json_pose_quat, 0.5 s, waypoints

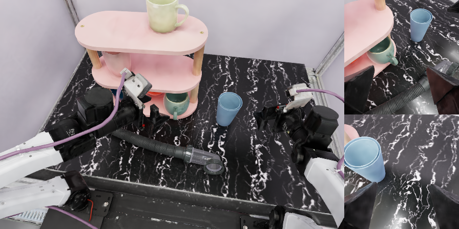R 342 -267 163, 89 36 -29, 37 -93 -1, 86. L 245 90 247, 74 -64 -21, -66 -75 1, 87. Camera -121 -14 767, 55 9 -83, 16 -99 0
{"right": {"position": [0.342, -0.267, 0.163], "rotation": [0.117, -0.789, -0.150, -0.584], "gripper": 0.086}, "left": {"position": [0.245, 0.090, 0.247], "rotation": [0.222, 0.730, -0.271, 0.587], "gripper": 0.087}}

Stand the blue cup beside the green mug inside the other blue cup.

{"right": {"rotation": [0.118, -0.789, -0.150, -0.585], "gripper": 0.087}, "left": {"position": [0.243, 0.094, 0.244], "rotation": [0.220, 0.734, -0.275, 0.581]}}
